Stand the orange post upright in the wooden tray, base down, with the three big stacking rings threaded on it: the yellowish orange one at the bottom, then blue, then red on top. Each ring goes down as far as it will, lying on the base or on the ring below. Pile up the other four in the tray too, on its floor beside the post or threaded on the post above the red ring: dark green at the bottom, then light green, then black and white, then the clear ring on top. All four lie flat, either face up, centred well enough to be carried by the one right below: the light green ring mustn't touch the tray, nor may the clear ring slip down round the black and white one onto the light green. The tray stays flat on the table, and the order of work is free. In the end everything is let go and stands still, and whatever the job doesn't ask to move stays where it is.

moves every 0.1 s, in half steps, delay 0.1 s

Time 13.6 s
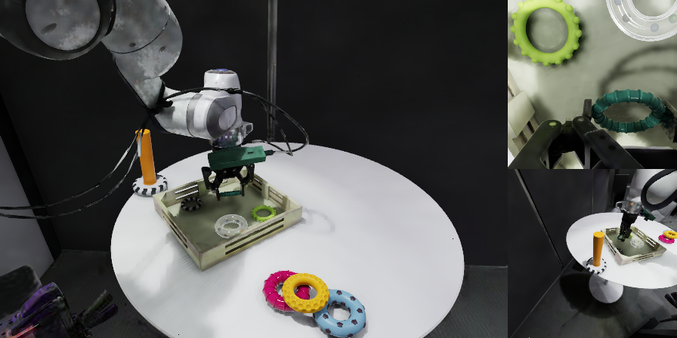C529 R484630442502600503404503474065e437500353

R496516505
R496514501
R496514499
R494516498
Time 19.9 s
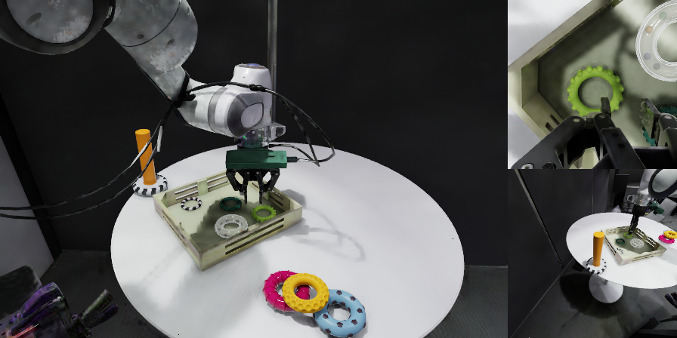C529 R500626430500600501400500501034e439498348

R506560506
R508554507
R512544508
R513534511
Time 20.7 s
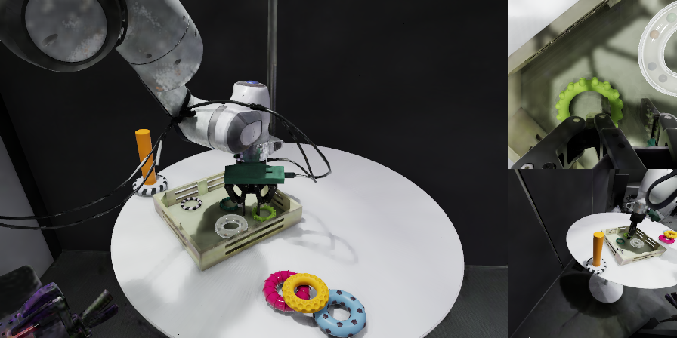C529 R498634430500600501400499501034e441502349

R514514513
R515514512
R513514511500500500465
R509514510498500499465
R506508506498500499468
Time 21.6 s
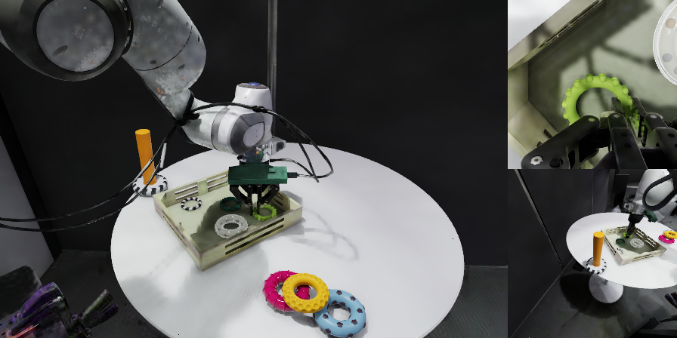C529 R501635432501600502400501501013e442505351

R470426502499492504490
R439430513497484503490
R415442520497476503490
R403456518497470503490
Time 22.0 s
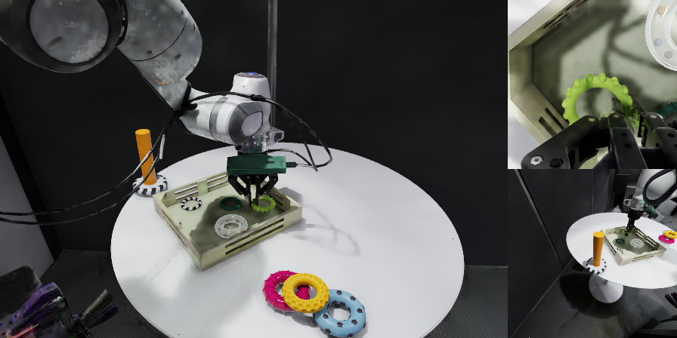C529 R499630436501600503400502499013e440502351

R399470512497468503490
R408476504497468503490
R422478499497470501490
R437478493497476501490
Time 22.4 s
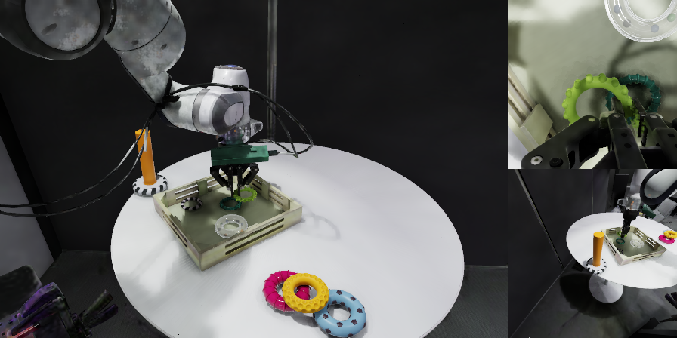C529 R486628442500600502401501486013e436500353

R451486489498480499490
R462494487500484500490
R469498485500488500490
R475496485502490501490
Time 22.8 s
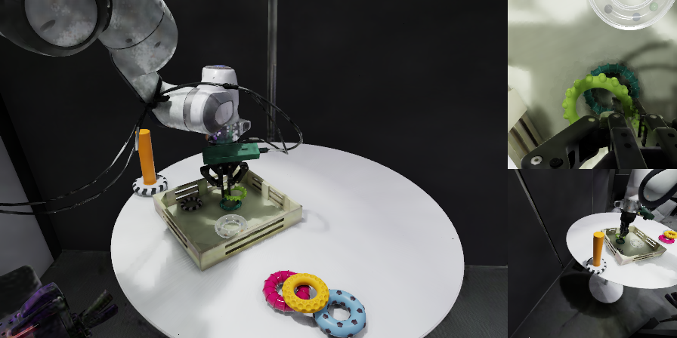C529 R480629444500600501402501479013e435499354

R482498485502492501490
R486502487502492501490
R489504490502492501490
R490508492502492501490
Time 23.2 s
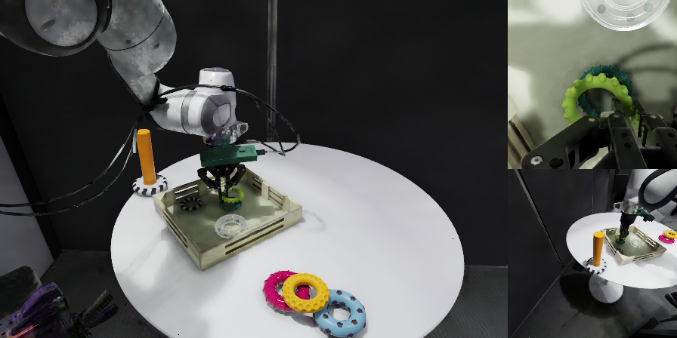C529 R479630443500600500402500478013e435499354

R490506492502494501490
R492502493503494499490
R494498494503494499490
R496494494503494499490
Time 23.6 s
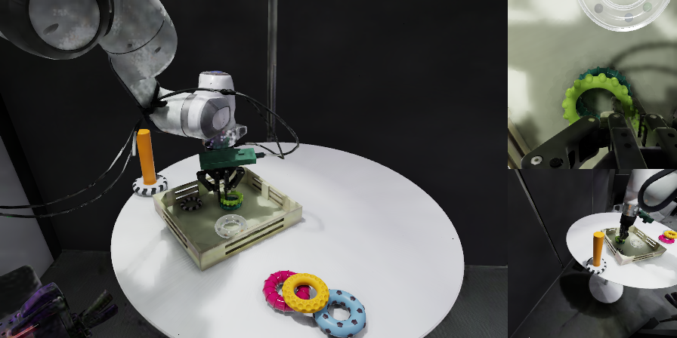C529 R478632443500600500403500478013e435500355

R496492492503494499490
R496492492
R495492490
R495492490
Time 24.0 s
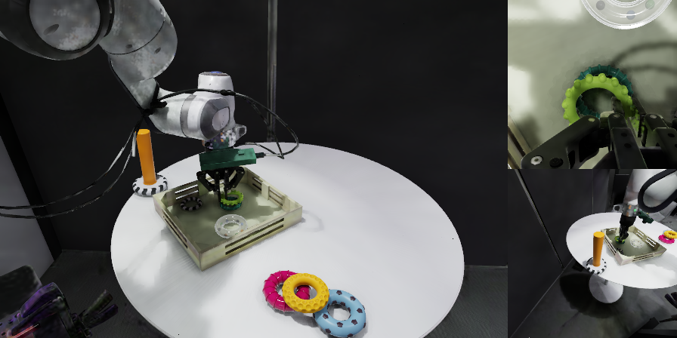C529 R478632443500600501403500477013e435500355

R498490489
R499488491
R500490494
R499494496
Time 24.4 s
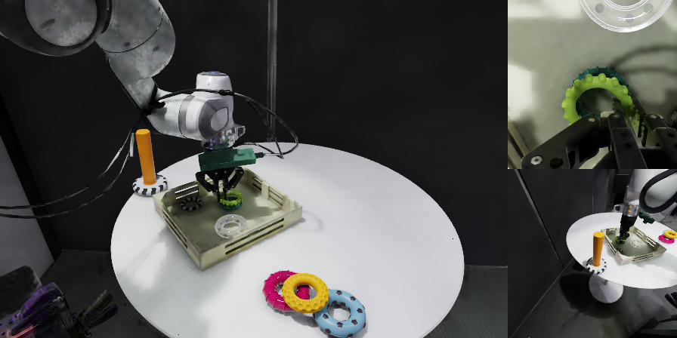C529 R478631442501600501403501475013e435499354

hold
hold
R499504502
R499504504
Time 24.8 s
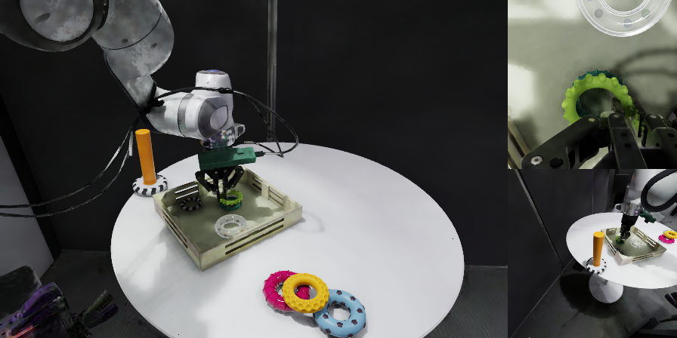C529 R477631442501600501403501475013e434498354

R498502506
R498502506
R498502506
R498502506
R499502504
R499502504
R499502504
R499502504
R501502503
R501502503
R501504503
R501504503
R501502503
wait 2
R501500504
R501500503502502501514
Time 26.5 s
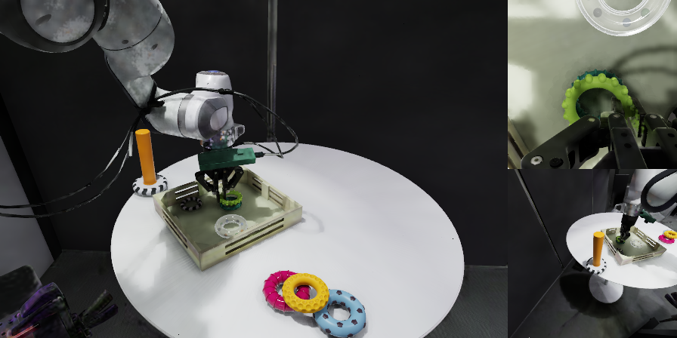C529 R477631442501600501403501475013e434498354

R499500502500502500505
R500500500500500500522
R500500500500500500515
R500482500500500500514
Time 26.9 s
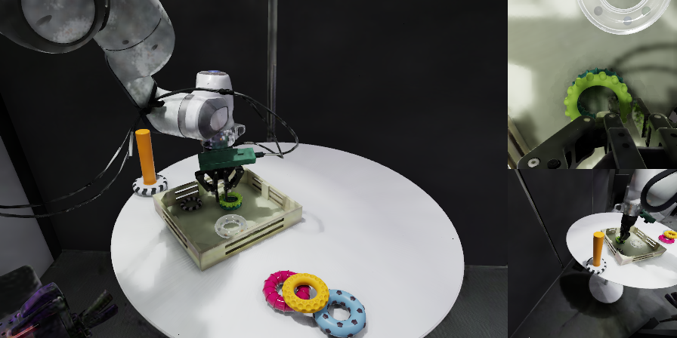C529 R478631442500600501403501475024e435498354

R500464500500500500505
R494442500
R487424495
R474428491496492501500
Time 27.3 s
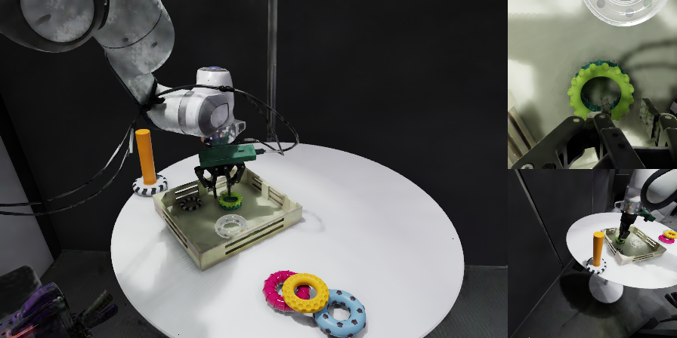C529 R478628444500600504403501476034e434498353

R460440486494482500500
R440466484494474500500
R428484482492470499500
R427496479492470499500
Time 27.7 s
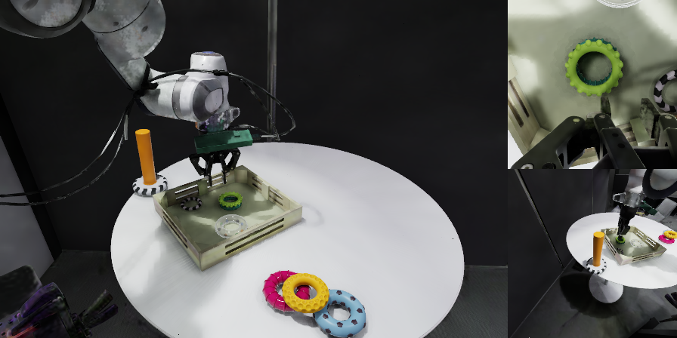C529 R473621447500600505405501469034e432494352

R446496477492476497500
R459496478493480496500
R467496478494480494500
R472496478494482494500
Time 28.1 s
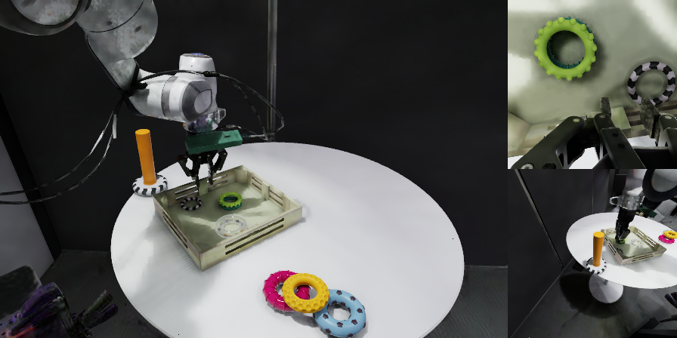C529 R465622448497600504409499459034e431493352

R476496479494482492500
R484500480494488492500
R488502479496490492500
R492506480496494492500
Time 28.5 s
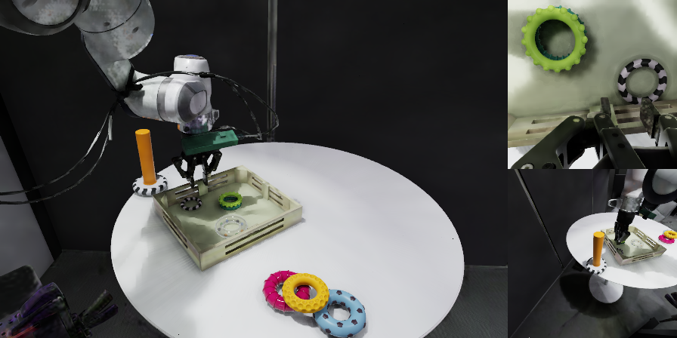C529 R461623448497600503411498454034e430493353

R496510482496494492500
R498508482496494492500
R499506485496496492500
R501504485498496493500
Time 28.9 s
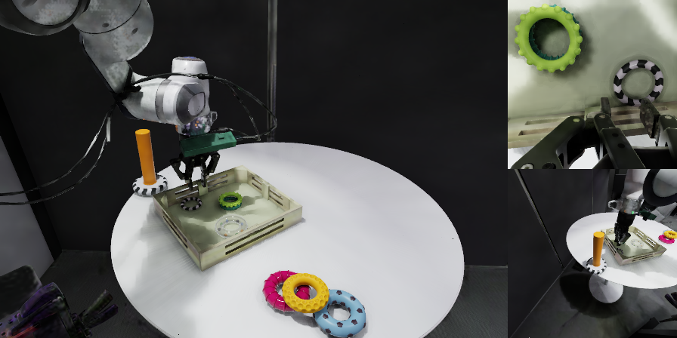C529 R460624448496600502412498453034e430493353

R503504486498496493500
R503504486498496493500
R503504486498496493500
R503502486498498493500
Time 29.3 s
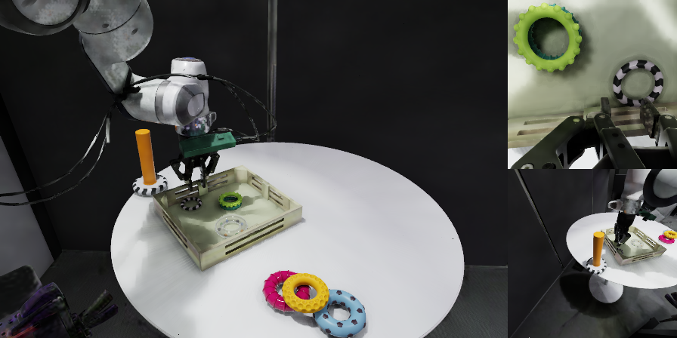C529 R460625447497600502412498452034e430493353

R501498490498500495500
R501494492
R501490496
R501490496
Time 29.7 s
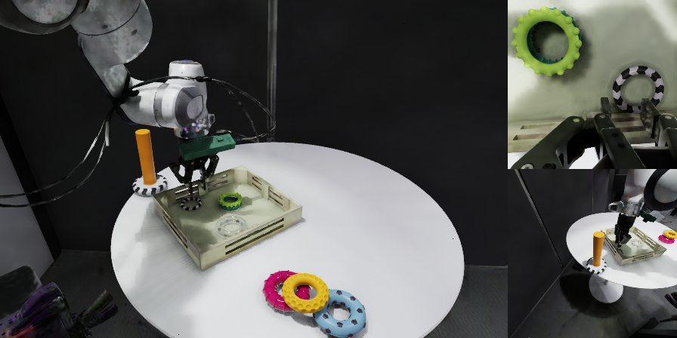C529 R460626446499600501413500451034e430493353

R501492496
R499498496
hold
hold
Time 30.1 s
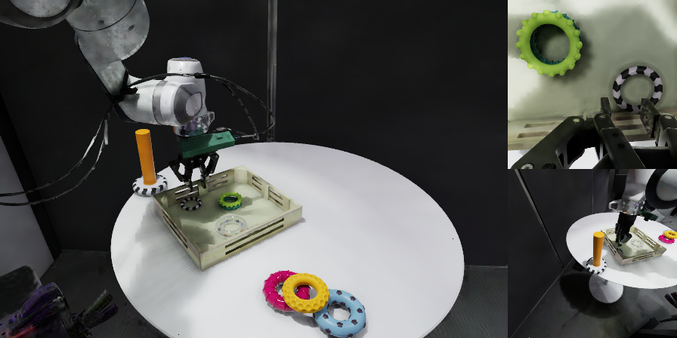C529 R460624446500600501413501451034e429492353

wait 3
R499518502
R500534500
R501550503
R500560506
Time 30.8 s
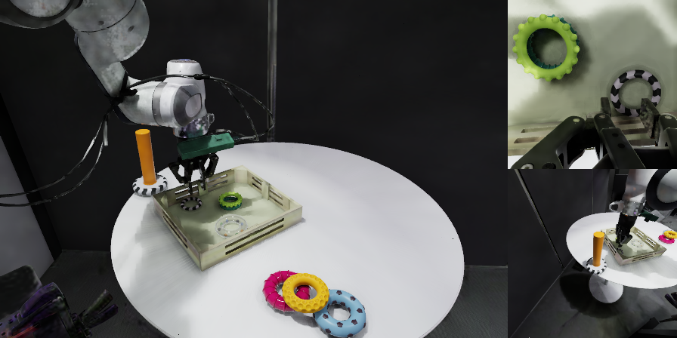C529 R460626445500600500412500452034e429492353

R501558511
R502552513
R503540516
R504532518
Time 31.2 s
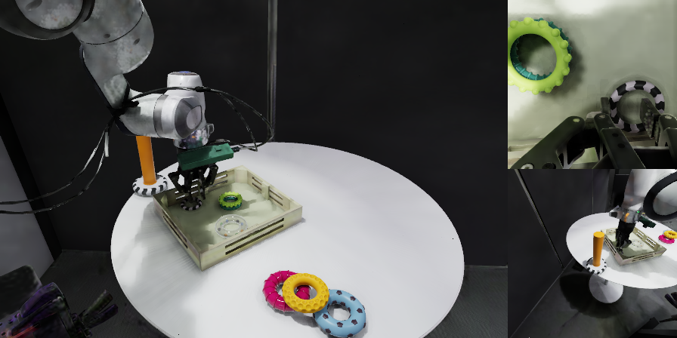C529 R460633443500600499413500452034e430495355

R506524521
R507518522
R507514522
R507512522
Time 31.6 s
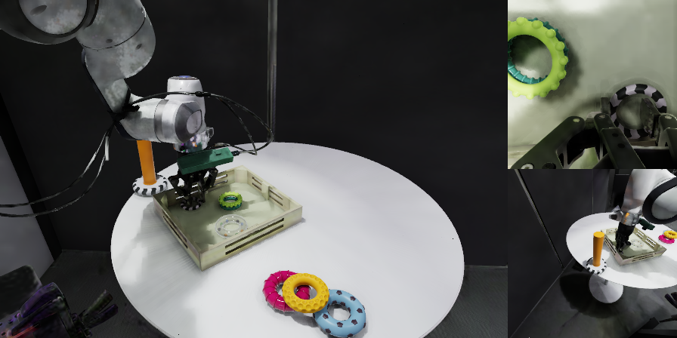C529 R459635443500600499413500452034e431496356

R507512522
R506512519
R504512514502500501465
R502508507500500500465
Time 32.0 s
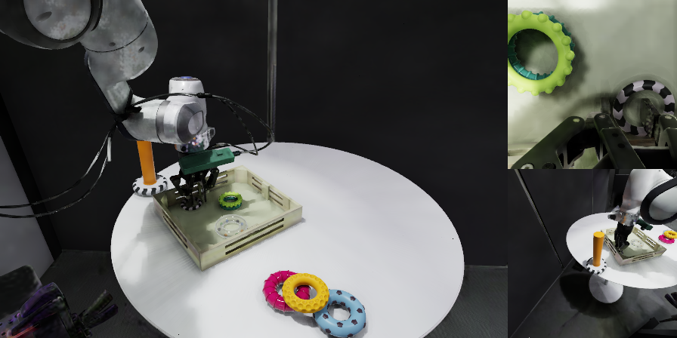C529 R460636445500600501412500452033e431498356

R501504503500500500468
R499504497500500500477
R499484496500500500486
R498460495500500500489
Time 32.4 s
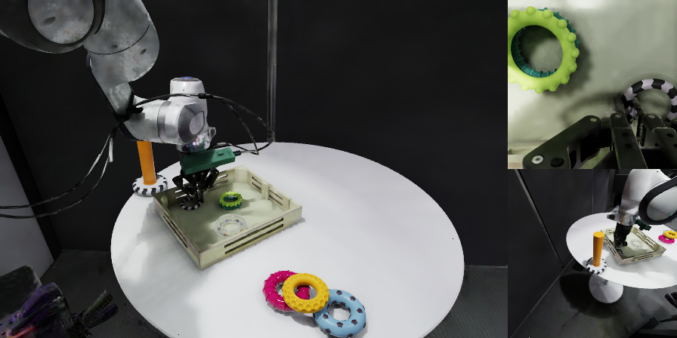C529 R460636446500600501412501452011e431499357

R522434493500506500489
R546412490499512502489
R571414484497520501490
R581428479496524505490
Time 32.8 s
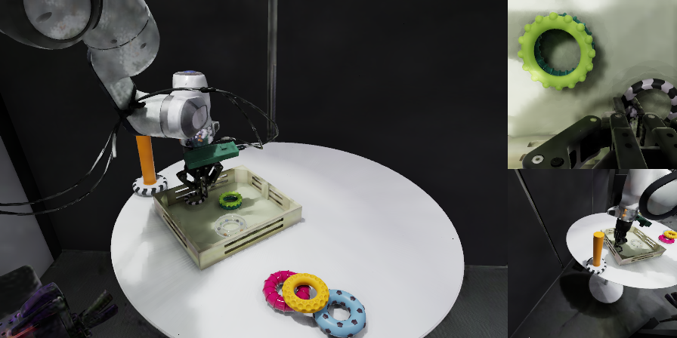C529 R465631448502600503411503454011e431497356

R584446478496526505490
R553466480496520507490
R548476485497520508490
R541484491497520508490
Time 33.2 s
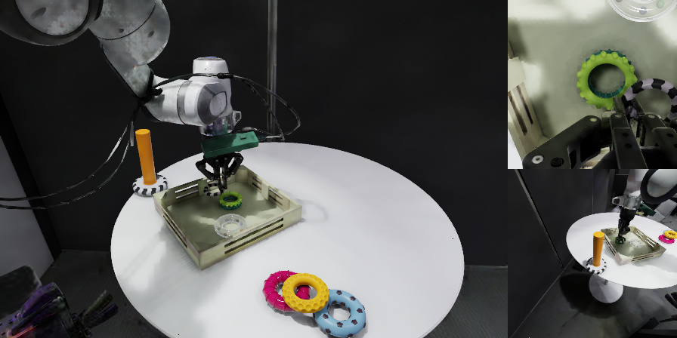C529 R479624446503600502407504464011e433497353

R541488493497520508490
R536490493497516508490
R525500496499512510490
R516506497499510510490
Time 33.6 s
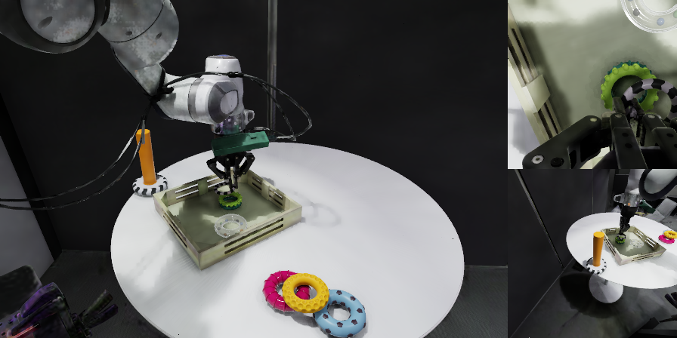C529 R487623445504600501404504472011e435499353

R508510496499508508490
R504506495499506508490
R498506495499504508490
R495504496499504508490
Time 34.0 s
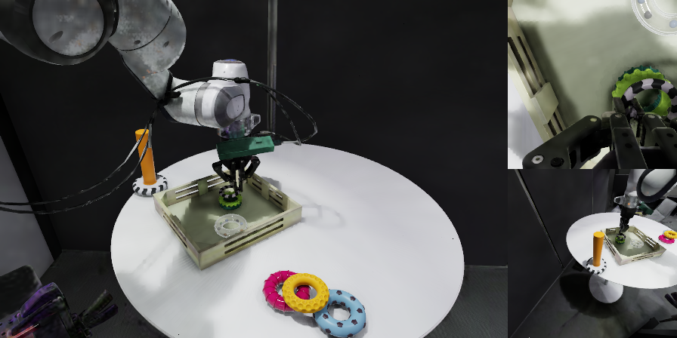C529 R489626445503600501403503474011e437502354

R493506496499504508490
R493508496500504506490
R493502496500502506490
R494498498500502506490
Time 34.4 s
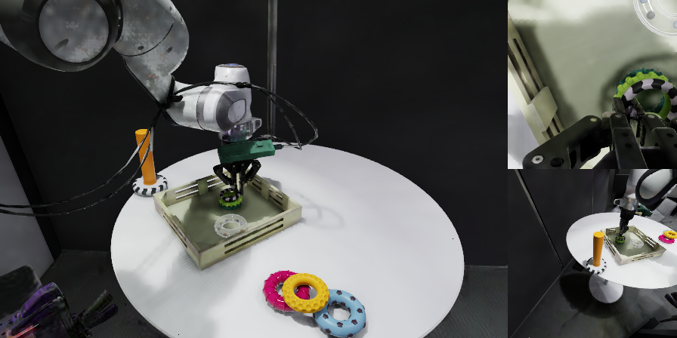C529 R490628445502600501403502475011e437503355

R494492498
R494490498
R492488497
R492488497
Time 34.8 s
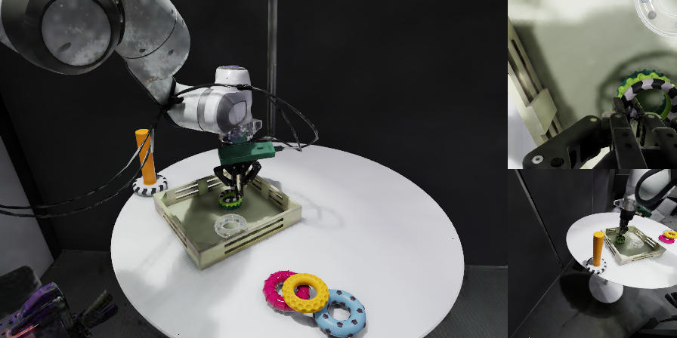C529 R490629445502600501403502475011e438504355

R492490497
R493490496
R494492494
R496492494
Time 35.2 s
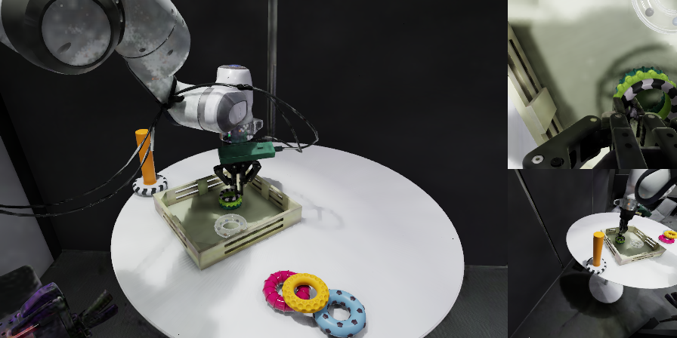C529 R489629445501600501403501477011e438504355

R496492494
R497492497
R497494497
R497498497
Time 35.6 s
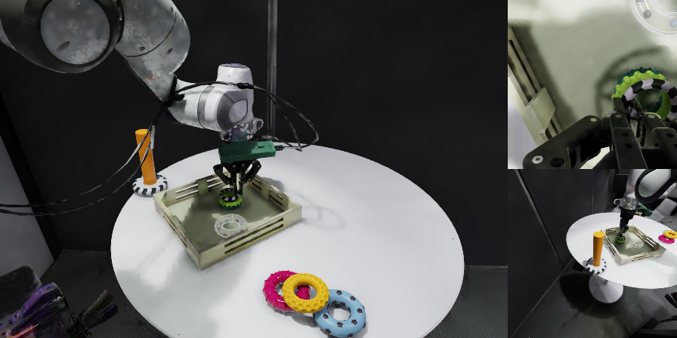C529 R489628445500600501403500476011e437504355

R497500497
R497502497
R497502497
R497502497
R497502497
hold
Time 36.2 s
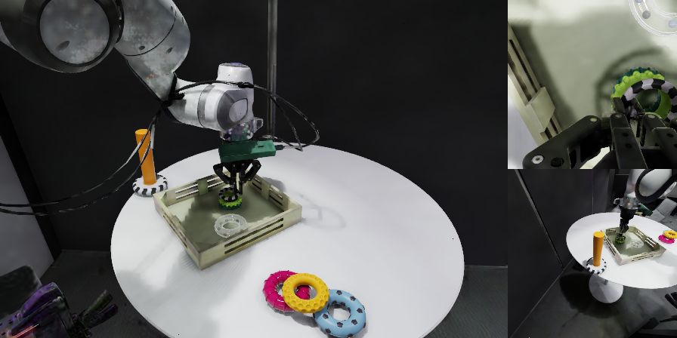C529 R489628445499600501403500476011e437503354

hold
hold
hold
hold
hold
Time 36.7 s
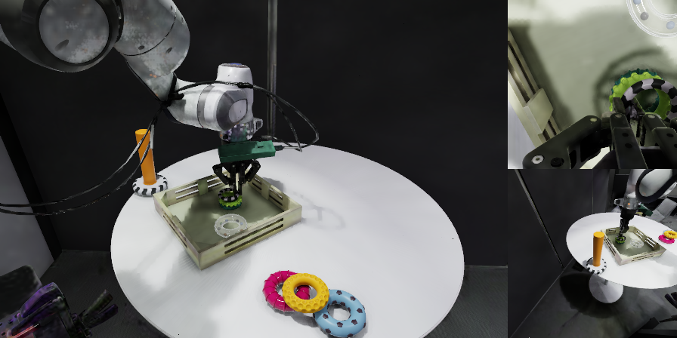C529 R489628445499600501403499475011e437503354

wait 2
R502502505
R504504506
R504504506
R504504506
R504504506
R504504506
R504504506
R504504506
R504504506
R504504506
R504504506
R504504506
R504504506
R504504506
R503504503
R501502503
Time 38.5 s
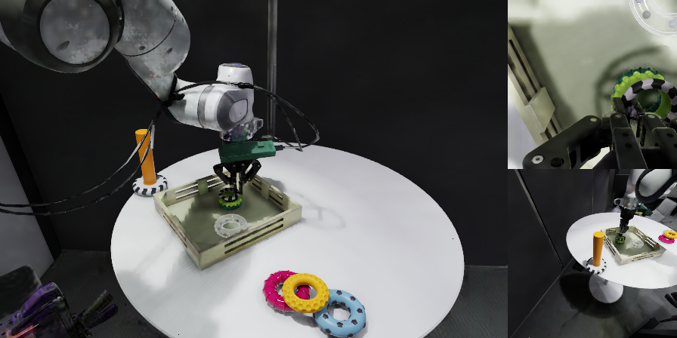C529 R489628445499600501403500476011e438503354

hold
hold
hold
hold
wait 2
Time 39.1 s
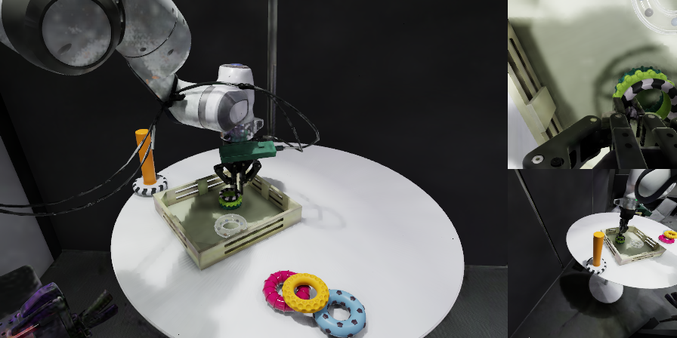C529 R489628445499600501403500476011e438504355

hold
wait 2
R501500498498500499514
R501500498498500499505
R501500498498500499522
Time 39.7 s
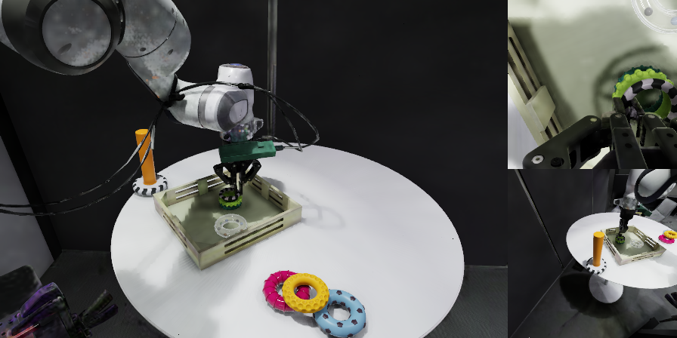C529 R489628446499600501403500476014e438504355

R501500496498500499515
R501482496498500499515
R501466496498500499506
R498440487498502499508
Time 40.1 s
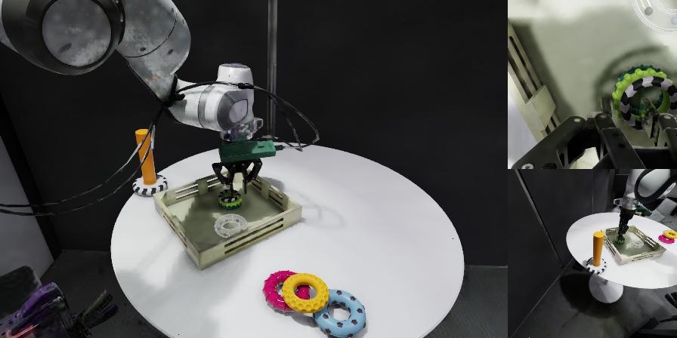C529 R489628446500600502403500476033e437503355

R491418476498502499508
R476428447497510501507
R461448417497518503500
R455472410498520506500
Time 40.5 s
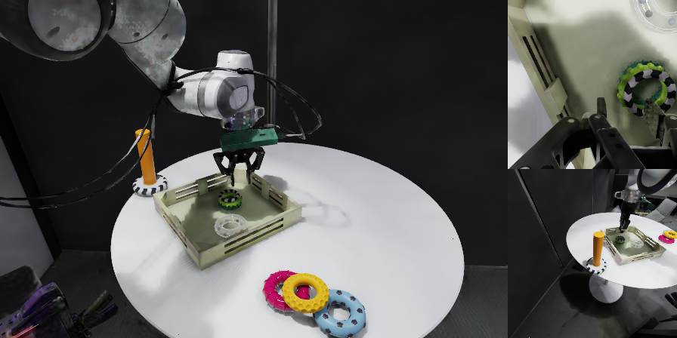C529 R491620445502600501403502477041e436499353

R450490398499524504500
R448498398501526503500
R447502395502528501500
R454496419504522501500
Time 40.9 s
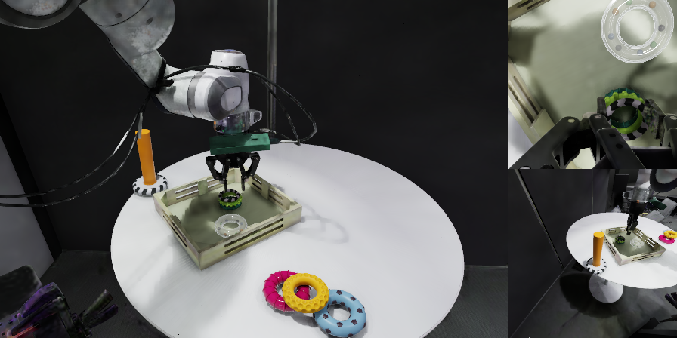C529 R487619434500600499401500486041e433492348

R458494424504520501500
R462492432504520501500
R464494437502520501500
R467494442503518499500
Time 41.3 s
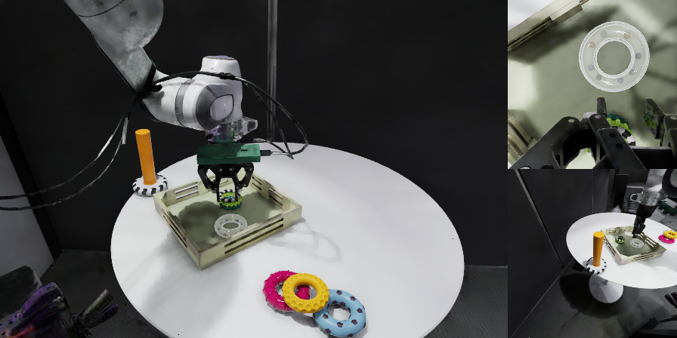C529 R483620425500600499400500493041e431486344

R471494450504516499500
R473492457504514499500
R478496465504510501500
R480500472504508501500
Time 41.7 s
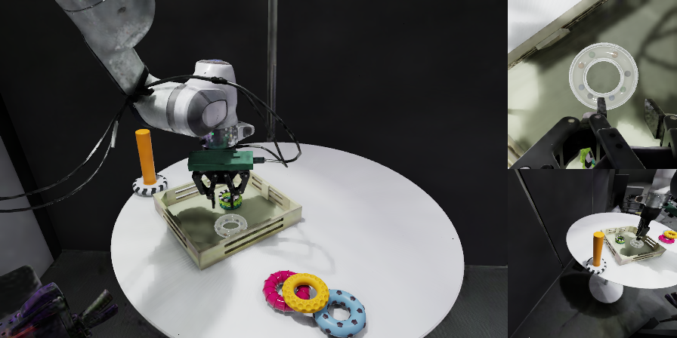C529 R481621419500600499400500498041e429484342

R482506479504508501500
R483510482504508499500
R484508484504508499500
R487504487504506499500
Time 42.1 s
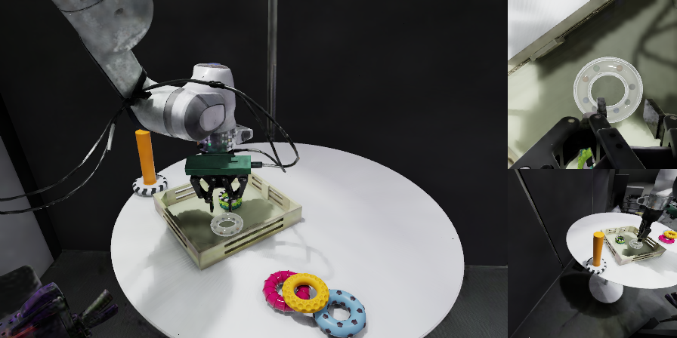C529 R480623418500600499400500499041e429483342

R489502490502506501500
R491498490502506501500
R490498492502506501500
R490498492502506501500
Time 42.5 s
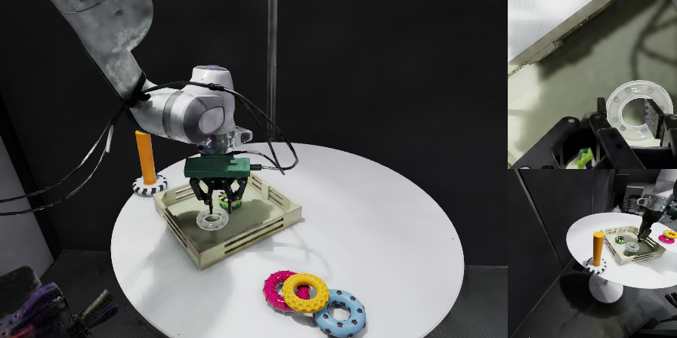C529 R479623417500600499400500499041e429483342

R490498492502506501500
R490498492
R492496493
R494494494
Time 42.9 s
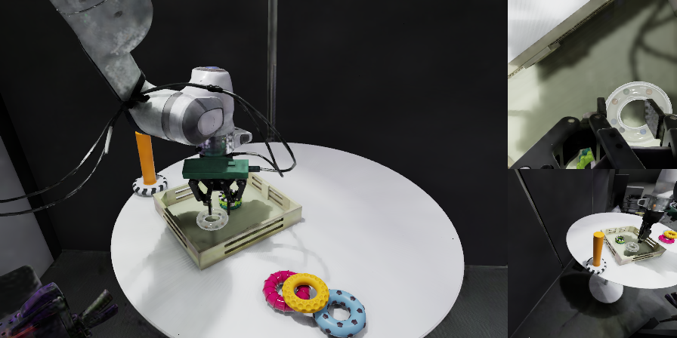C529 R479624417500600499400500501041e429483342

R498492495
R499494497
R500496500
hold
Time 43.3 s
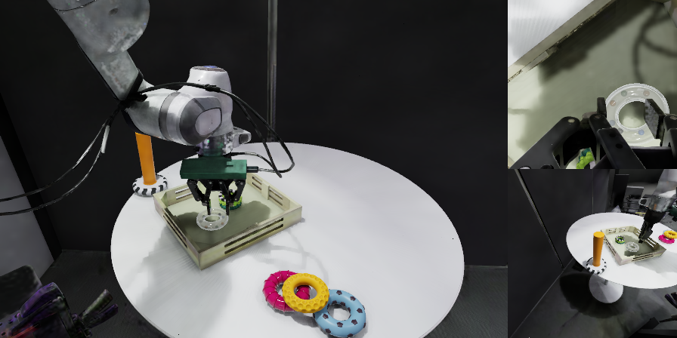C529 R478623416500600500400500502041e429482341

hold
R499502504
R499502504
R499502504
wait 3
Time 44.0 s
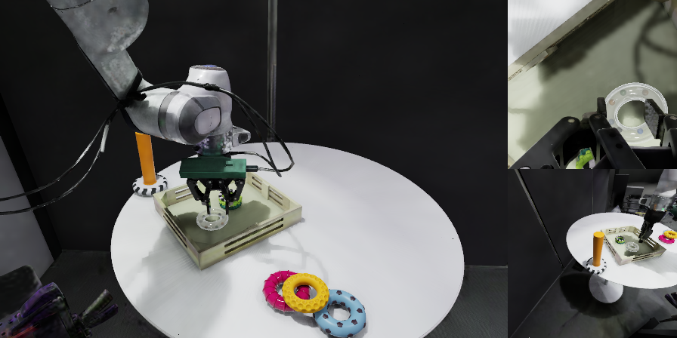C529 R478623416500600500400500502041e428482341

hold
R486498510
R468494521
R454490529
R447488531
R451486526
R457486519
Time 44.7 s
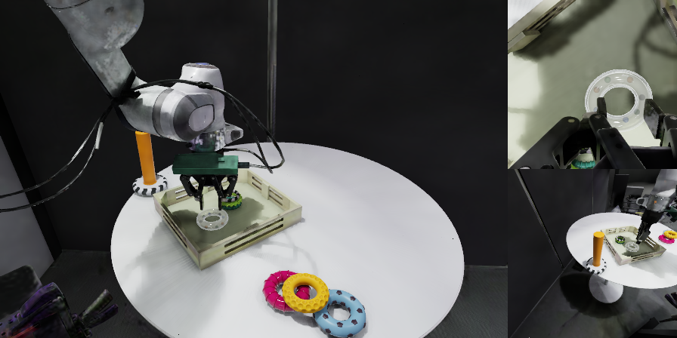C529 R472622420499600501400499501041e427482342

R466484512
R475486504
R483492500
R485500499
